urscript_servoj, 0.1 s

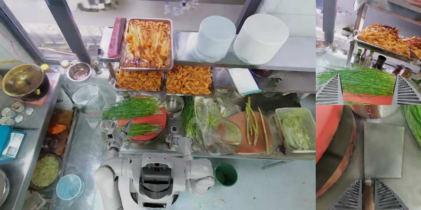R joints -88 -5 -11 -118 47 -71 -44, 368 -111 30, 37 8 -93, -2 -100 -9, 25. L joints 141 -16 -10 -167 -17 32 -12, 355 251 371, 93 -3 -38, 9 -95 30, 119. Camera -145 6 1602, 46 0 -89, 4 -100 2
servoj([-1.5427, -0.0826, -0.1889, -2.0519, 0.8148, -1.2382, -0.7600]) # right
rq_move(202) # right
servoj([2.4575, -0.2846, -0.1819, -2.9166, -0.2960, 0.5562, -0.2080]) # left
rq_move(2) # left

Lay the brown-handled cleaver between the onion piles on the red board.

servoj([-1.5859, -0.1623, -0.0629, -2.1107, 0.9293, -1.2600, -0.5920]) # right
rq_move(255) # right
